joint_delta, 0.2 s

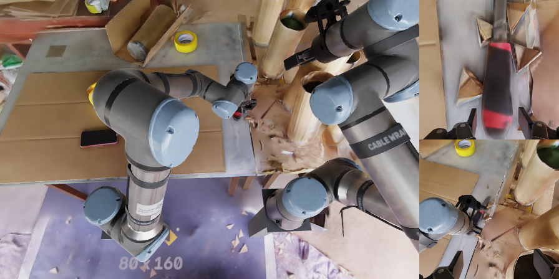R joints -64 -49 -116 -75 87 5, 351 -297 408, 47 17 -87, 34 -94 0, 87. L joints -127 -118 -104 -39 95 -32, 440 -159 33, 18 -2 -98, -8 -100 0, 56. Camera -159 -20 928, 45 -1 -89, -4 -100 -1

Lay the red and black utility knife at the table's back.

R500500500500500500501 L500487495516500499499
